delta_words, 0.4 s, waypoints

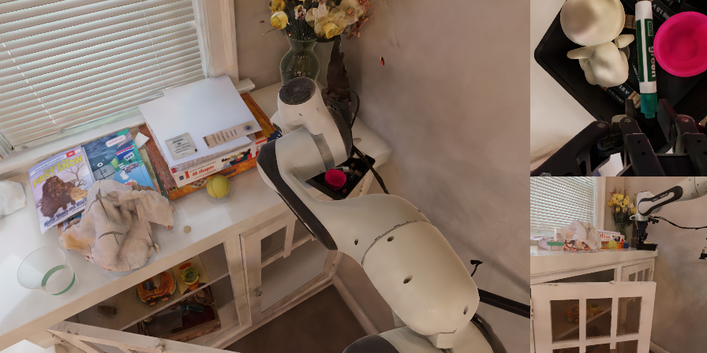R 136 706 607, 22 93 29, 2 29 -96, 27. Camera 1153, 1 78 62, 100 -1 0

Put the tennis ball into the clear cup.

R down 1 away 2 tipaway 0 open 6
